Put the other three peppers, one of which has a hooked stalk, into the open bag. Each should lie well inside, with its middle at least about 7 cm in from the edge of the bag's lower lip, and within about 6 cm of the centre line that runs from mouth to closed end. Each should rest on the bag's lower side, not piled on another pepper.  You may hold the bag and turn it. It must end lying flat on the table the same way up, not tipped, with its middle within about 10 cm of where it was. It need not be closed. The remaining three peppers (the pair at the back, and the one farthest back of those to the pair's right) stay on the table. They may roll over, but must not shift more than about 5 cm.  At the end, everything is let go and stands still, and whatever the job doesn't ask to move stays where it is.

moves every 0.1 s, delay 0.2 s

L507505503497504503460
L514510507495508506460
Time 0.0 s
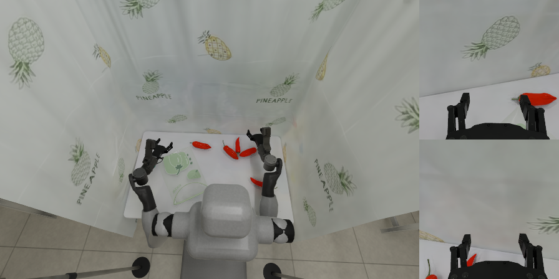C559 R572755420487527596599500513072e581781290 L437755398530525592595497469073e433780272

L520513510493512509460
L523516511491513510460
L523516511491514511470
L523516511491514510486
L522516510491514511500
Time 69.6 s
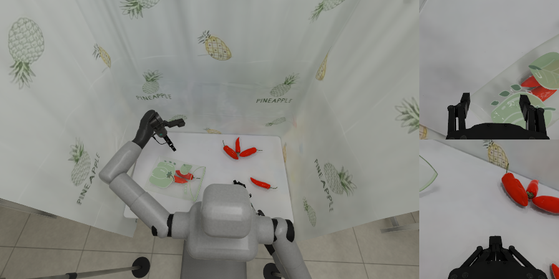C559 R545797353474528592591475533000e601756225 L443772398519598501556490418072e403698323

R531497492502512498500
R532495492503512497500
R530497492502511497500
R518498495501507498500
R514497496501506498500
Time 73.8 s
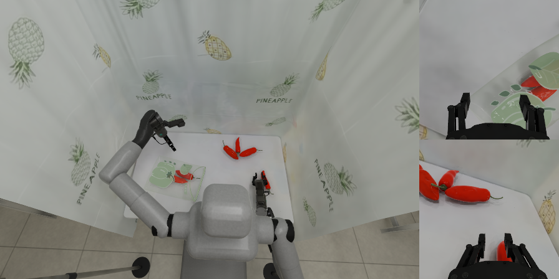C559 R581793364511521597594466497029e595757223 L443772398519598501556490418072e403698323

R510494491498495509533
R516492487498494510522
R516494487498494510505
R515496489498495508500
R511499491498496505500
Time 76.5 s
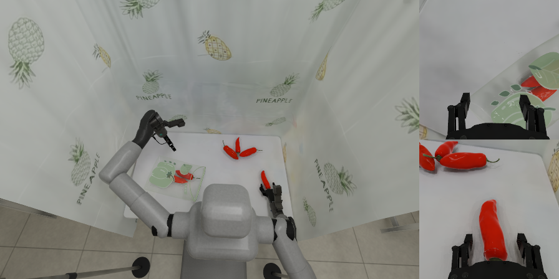C559 R594803350496542591599491509067e602742216 L443772398519598501556490418072e403698323

R502506497
R501504499501500500460
R500502500501500500460
R499500500500500500460
R500499500500500500476
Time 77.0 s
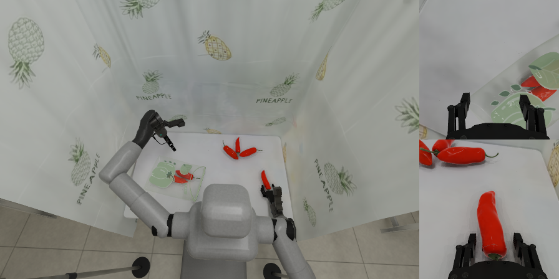C559 R595806349496541591599491508038e602743216 L443772398519598501556490418072e403698323

R500499500500500500482
R500500500500500500482
R500500500500500500483
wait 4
R486494500501496500490
R472488500502493500490
R476490499502495501490
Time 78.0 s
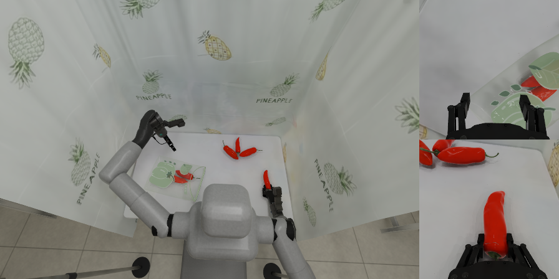C559 R593805349495541591599491510031e602743216 L443772398519598501556490418072e403698323

R475494499501494501490
R468496498501491501490
R461494498502490501490
R462496498502490501490
R461497498501489502490
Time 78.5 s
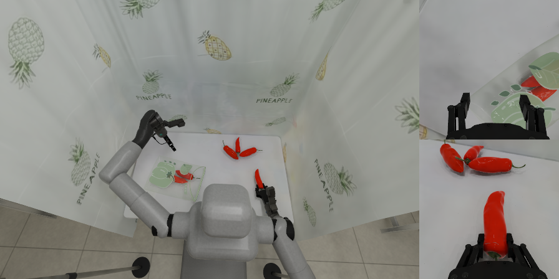C559 R578801348482539591597491523031e603742217 L443772398519598501556490418072e403698323

R461498498501489501490
R461499498501488501490
R461500497501488501490
R463500497501489501490
R462501497500489501490
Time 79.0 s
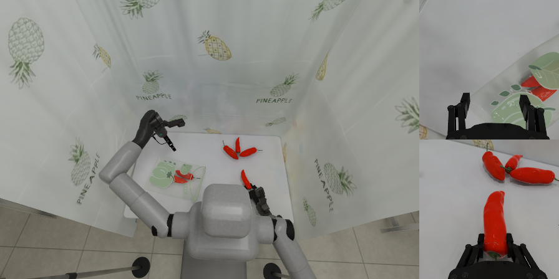C559 R559800347464536586591492542031e606745220 L443772398519598501556490418072e403698323

R462501497500488500490
R462500497500488500490
R462499496500488501490
R462498496500487501490
R463498496500487500490
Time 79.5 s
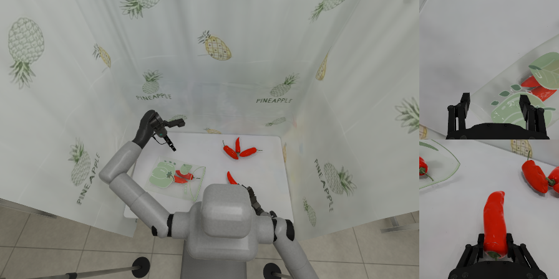C559 R540800345447536577580492559031e608751226 L443772398519598501556490418072e403698323

R464497496500487500490
R463496495499487500490
R467496496499488499490
R467494495500487500490
R465492494500485500490
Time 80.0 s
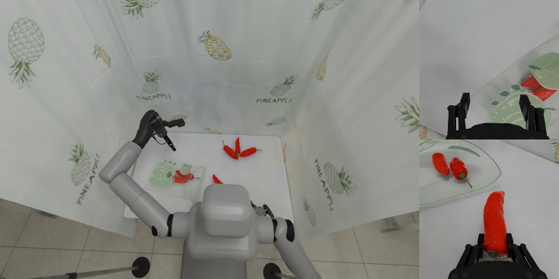C559 R522799342431537562565493576031e610758235 L443772398519598501556490418072e403698323

R471495495500488499490
R474496495500489499490
R475497494499489500490
R477497495499490500490
R483498497499493499490
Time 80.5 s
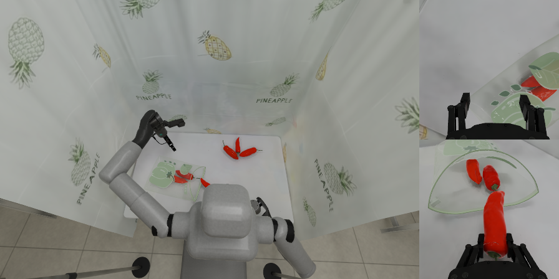C559 R507797339419538545546494588031e609765245 L443772398519598501556490418072e403698323

R486499497500494499490
R488500497500494499490
R490502497499495499490
R492501499499496499490
R492501498500497500490
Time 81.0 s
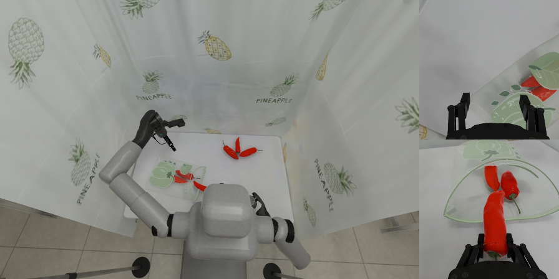C559 R500796337415540535536494593031e608770252 L443772398519598501556490418072e403698323

R492501498500497500490
R492502497499496500490
R494501499500497499490
R497501500
hold
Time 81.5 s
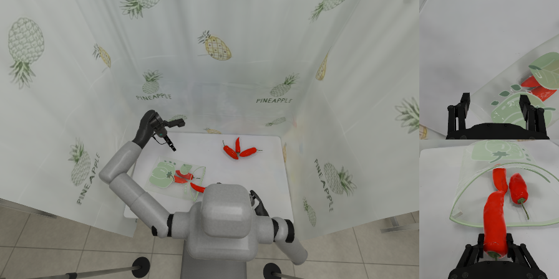C559 R497797336414541530531494595031e607772256 L443772398519598501556490418072e403698323

hold
hold
R486503504499497500490
R472505509499494500490
R478502508500495500490
R477503507501495500490
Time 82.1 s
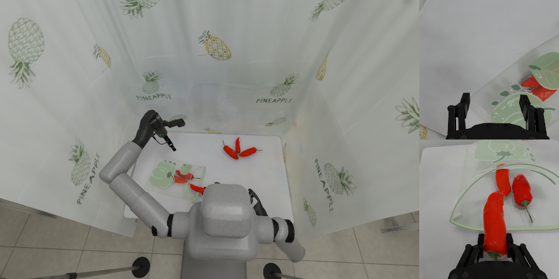C559 R491798337413541526527495596031e603774261 L443772398519598501556490418072e403698323

R470506508500493499490
R472505508500494499490
R476506507500495500490
R478508505500495500490
R480507505500496500490
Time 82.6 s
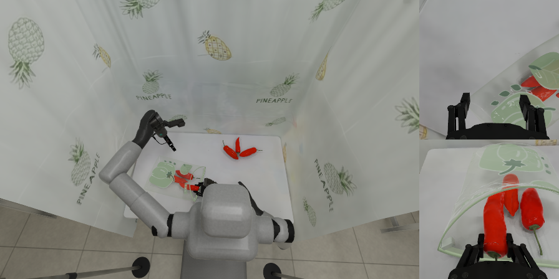C559 R479800341411542518517495598031e594780273 L443772398519598501556490418072e403698323

R485504504
R488505503500498500490
R491505503
R493505502500498499490
R493504501
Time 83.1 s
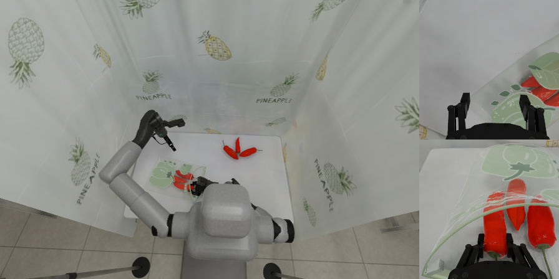C559 R471803343410542514513495599031e589781279 L443772398519598501556490418072e403698323

R493503502
R494504502500499500490
R494504503
R496502502
R498501500500499500514
